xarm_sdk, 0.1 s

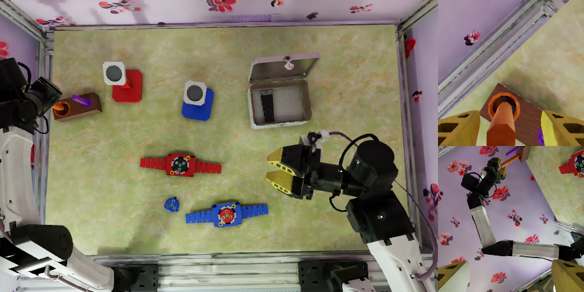R 311 -89 279, 19 95 -24, -50 -11 -86, 62. L 516 488 141, 40 36 -85, 70 -71 3, 45. Camera 307 20 862, 9 0 -100, -2 -100 0
right.set_servo_cartesian([311.4, -89.1, 278.6, -105.5, 27.2, -18.7])
right.set_gripper_position(563)
left.set_servo_cartesian([516.1, 488.1, 140.5, 177.9, -32.1, 45.8])
left.set_gripper_position(416)

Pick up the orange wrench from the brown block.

right.set_servo_cartesian([311.3, -89.1, 278.5, -105.6, 27.3, -18.7])
right.set_gripper_position(564)
left.set_servo_cartesian([509.9, 486.2, 131.3, 180.4, -31.4, 45.5])
left.set_gripper_position(409)
